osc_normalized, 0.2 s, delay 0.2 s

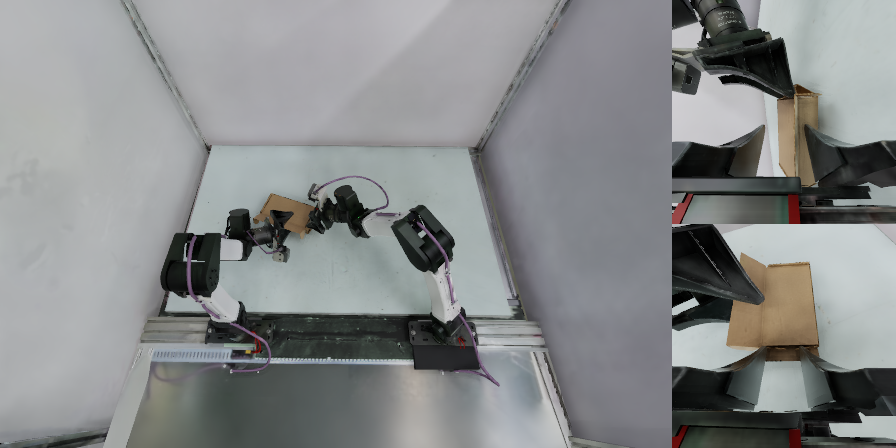R 374 103 67, 30 87 -40, 94 -35 -4, 54. L 346 176 82, 41 -86 -32, -39 15 -91, 63. Camera -179 2 985, 50 2 -87, 1 -100 -1

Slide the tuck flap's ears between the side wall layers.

[-0.001, -0.007, -0.009, -0.001, 0.011, -0.001, -0.20, 0.000, 0.000, 0.000, 0.000, 0.000, 0.000, -0.41]
